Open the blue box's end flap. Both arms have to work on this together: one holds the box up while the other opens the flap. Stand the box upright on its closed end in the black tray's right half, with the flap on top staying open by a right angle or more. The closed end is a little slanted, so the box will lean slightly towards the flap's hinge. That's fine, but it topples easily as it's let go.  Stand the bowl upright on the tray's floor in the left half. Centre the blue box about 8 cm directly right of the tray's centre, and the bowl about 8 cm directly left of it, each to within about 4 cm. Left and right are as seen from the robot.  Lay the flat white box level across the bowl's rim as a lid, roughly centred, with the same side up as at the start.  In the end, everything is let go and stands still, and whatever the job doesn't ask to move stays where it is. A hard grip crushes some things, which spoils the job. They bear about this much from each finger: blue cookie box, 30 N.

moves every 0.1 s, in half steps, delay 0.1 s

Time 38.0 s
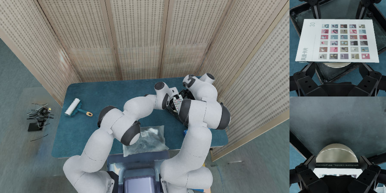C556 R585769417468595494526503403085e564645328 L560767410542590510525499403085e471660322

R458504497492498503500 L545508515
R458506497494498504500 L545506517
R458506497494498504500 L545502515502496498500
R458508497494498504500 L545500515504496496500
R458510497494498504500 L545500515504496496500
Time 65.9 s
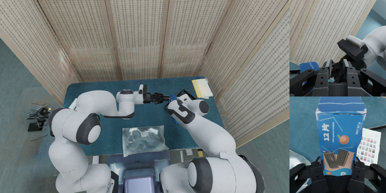C556 R556739385474587543586500551048e560625264 L540707388600496495493450414023e431634311

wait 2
L494512502
L489524507
L481546517
L470566526498502502500
L464578534
L464580534
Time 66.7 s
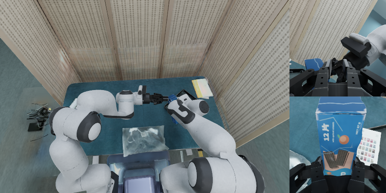C556 R556739385474587543586500551048e560625264 L538711390600496496494449414023e430636314

L472564526
L480552523
L487540517500506500500
L489532513500506500500
L491524509500506500500
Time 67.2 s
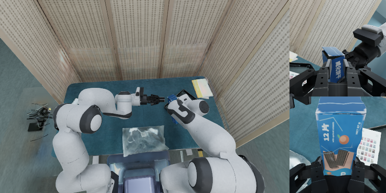C556 R556739385474587543586500551048e560625264 L535723395600495497495448415023e428642323

L498518506500508502500
L504514504502508502500
L508510505502508502500
L512510505502506502500
L512512507502506504500
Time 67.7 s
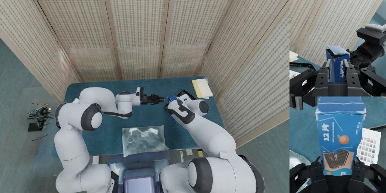C556 R556739385474587543586500551048e560625264 L536725397600494497494448415023e428645326

L508512505502506504500
L504512504502506504500
L500512502502504506500
L496512502502504506500
L494512500502504506500
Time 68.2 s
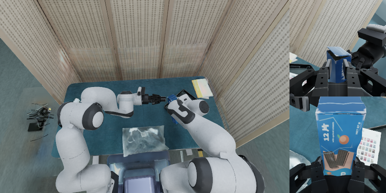C556 R556739385474587543586500551048e560625264 L538725398600493496493448415023e429646328

L494510500502504506500
L496508500502504506500
L498506500
hold
hold
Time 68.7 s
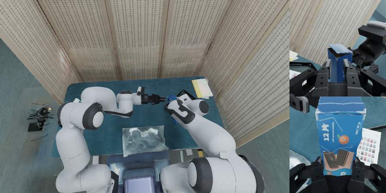C556 R556739385474587543586500551048e560625264 L537726398600496495493449414023e429646328

hold
hold
hold
hold
L508500503498502502500
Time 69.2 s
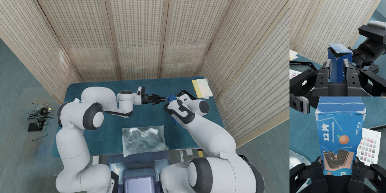C556 R556739385474587543586500551048e560625264 L537726398600496494493448415023e429646328

L516500505
L520500507498502502500
L521502510
L519502509
L519504511
